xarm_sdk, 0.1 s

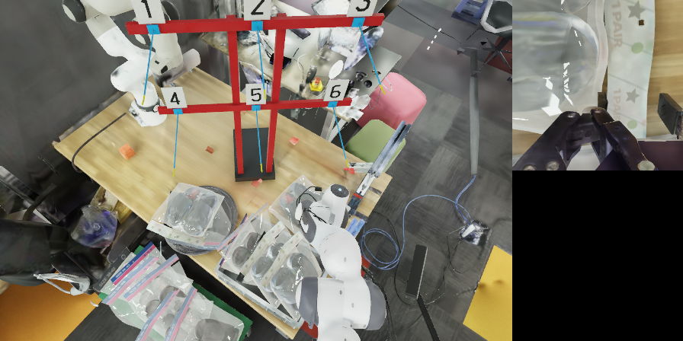R 612 -239 55, -7 11 -99, -83 -56 0, 53. Camera 190 140 1439, 49 -12 -86, -22 -98 1
arm.set_servo_cartesian([611.7, -238.6, 55.4, -179.8, 7.2, -56.2])
arm.set_gripper_position(515)

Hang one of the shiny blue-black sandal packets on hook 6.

arm.set_servo_cartesian([612.0, -235.6, 33.0, -179.3, 7.1, -56.0])
arm.set_gripper_position(509)
